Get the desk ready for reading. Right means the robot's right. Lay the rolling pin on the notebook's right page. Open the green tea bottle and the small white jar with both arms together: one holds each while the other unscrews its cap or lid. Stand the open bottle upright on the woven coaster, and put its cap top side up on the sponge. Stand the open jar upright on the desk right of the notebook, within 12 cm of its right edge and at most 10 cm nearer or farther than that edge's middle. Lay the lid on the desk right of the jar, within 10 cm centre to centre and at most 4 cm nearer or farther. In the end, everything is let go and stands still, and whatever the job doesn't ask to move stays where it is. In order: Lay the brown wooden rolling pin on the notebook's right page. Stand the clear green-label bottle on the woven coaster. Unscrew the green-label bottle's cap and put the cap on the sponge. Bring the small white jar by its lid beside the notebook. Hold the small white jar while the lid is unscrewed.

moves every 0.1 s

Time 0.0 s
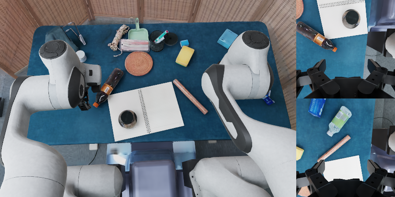C571 R570708327499600498502498400085e574620211 L443707319502600496508496400085e449621203

R497513504500506500500
R494527509501512499500
R490540513501517499492
R488551514500520499492
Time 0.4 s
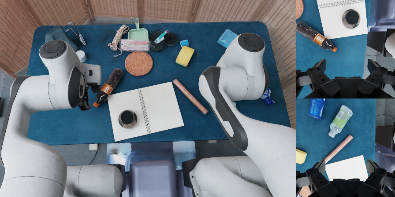C571 R568713330500600501493501400080e573619213 L443707319502600496508496400085e449621203

R488548512499518500494
R488548512499519500495
R488548513499520501495
R489543512499518501500
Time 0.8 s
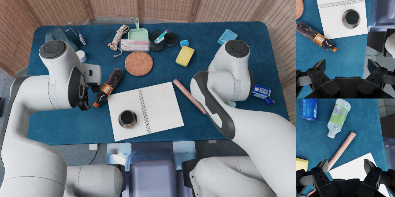C571 R565725334501600501475501403072e571616223 L443707319502600496508496400085e449621203

R489545513499519501495
R489548514499520501495
R489544512499518501500
R489547512498519501500
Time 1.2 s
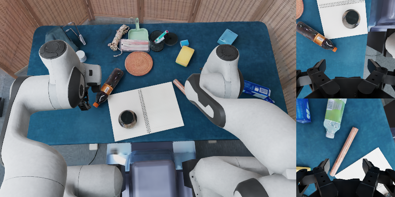C571 R563736337501600502459502409066e569613235 L443707319502600496508496400085e449621203

R488549513498520501500
R489545512498519502500
R489547512498519502491
R488549514498520502491
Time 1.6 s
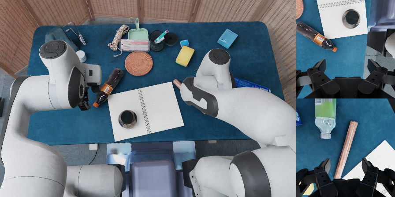C571 R560748340501600501443501418060e568612248 L443707319502600496508496400085e449621203

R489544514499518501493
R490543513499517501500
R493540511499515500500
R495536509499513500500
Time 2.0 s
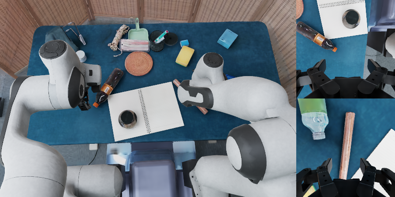C571 R558759342500600501431501428057e569614261 L443707319502600496508496400085e449621203

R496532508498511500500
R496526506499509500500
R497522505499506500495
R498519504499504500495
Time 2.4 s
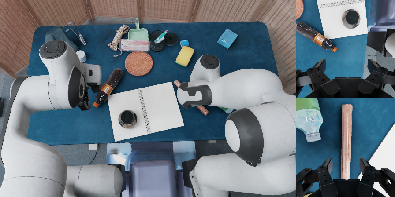C571 R557765343500600500425500433054e570616270 L443707319502600496508496400085e449621203

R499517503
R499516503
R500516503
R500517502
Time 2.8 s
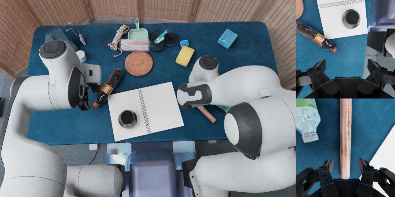C571 R557768344500600500425500434052e570617273 L443707319502600496508496400085e449621203

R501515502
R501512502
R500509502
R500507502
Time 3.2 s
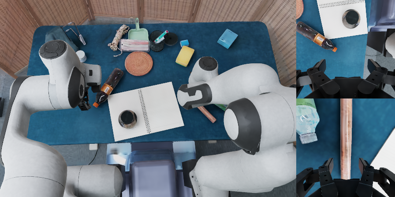C571 R557770344500600500425500434052e570617275 L443707319502600496508496400085e449621203

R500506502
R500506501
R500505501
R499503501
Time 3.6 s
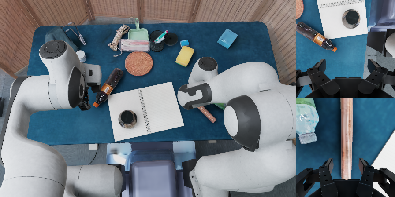C571 R557771344500600500424500435052e571618277 L443707319502600496508496400085e449621203

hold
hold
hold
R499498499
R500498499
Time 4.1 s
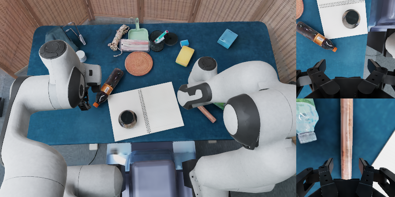C571 R557772344500600500424500435052e571618278 L443707319502600496508496400085e449621203

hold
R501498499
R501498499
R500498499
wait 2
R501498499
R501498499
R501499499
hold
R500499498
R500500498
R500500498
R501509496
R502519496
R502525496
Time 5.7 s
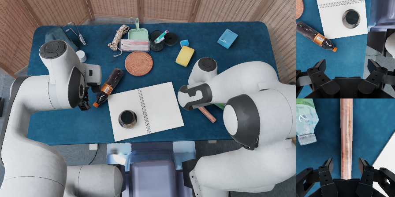C571 R558772344501600500424500435052e571619278 L443707319502600496508496400085e449621203

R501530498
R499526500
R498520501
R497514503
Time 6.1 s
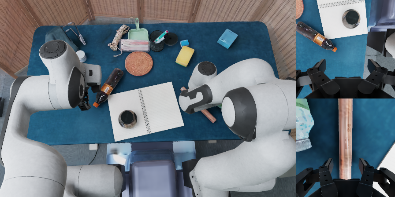C571 R558777342501600499424500435052e571620282 L443707319502600496508496400085e449621203

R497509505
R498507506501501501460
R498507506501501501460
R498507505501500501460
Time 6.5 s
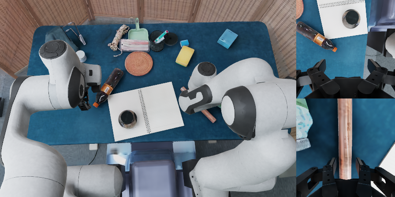C571 R558778342500600500424500435036e571621283 L443707319502600496508496400085e449621203

R499507504500500501460
R499505503500500500469
R500503501499500500475
R500503499499500500475
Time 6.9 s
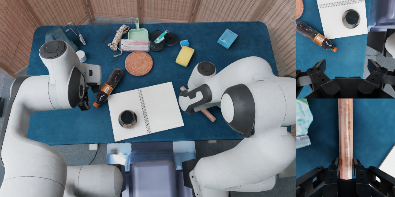C571 R557778344500600501424501435025e571622284 L443707319502600496508496400085e449621203

R500503498499500500475
R500503498
R500503497
R500503497
R500503497
R500489497499501500490
R500475497499503500490
R485463492499507500490
R470452487499511500490
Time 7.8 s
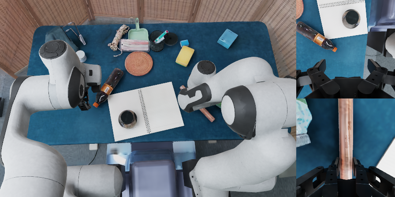C571 R556776344499600500421500438025e570621282 L443707319502600496508496400085e449621203

R459455482499512500490
R453463477500512499490
R454474473499512499490
R457485471499512499490
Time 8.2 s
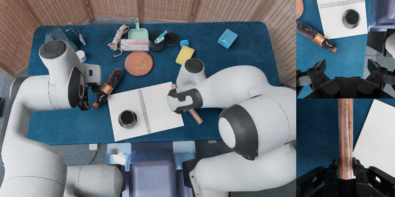C571 R541768341499600501415500447025e566617274 L443707319502600496508496400085e449621203

R459492471498512499490
R461495474499512499490
R474494480499509499490
R481502484499507499490
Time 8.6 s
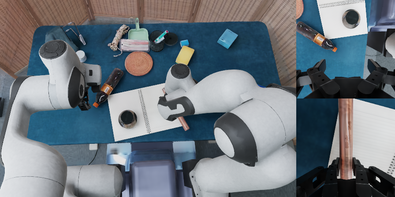C571 R528768336499600501410499457025e563617273 L443707319502600496508496400085e449621203

R488509487499507499490
R491514489499507499490
R490515491499506499490
R492512494500504500490
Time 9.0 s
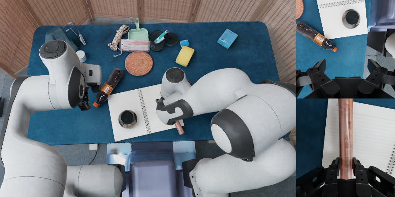C571 R525772332500600500407500462025e562618276 L443707319502600496508496400085e449621203

R495510498
R498508500
R500507501
R501507501
